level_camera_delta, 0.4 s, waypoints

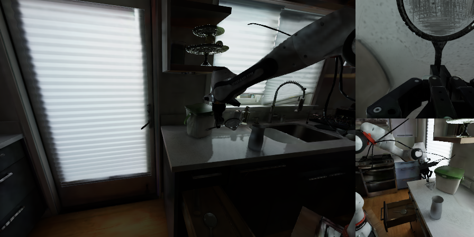R 262 278 782, 15 96 24, 5 23 -97, 9. Camera 437, 1 29 96, 100 -2 0

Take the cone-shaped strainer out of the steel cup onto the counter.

R491578497511497499491
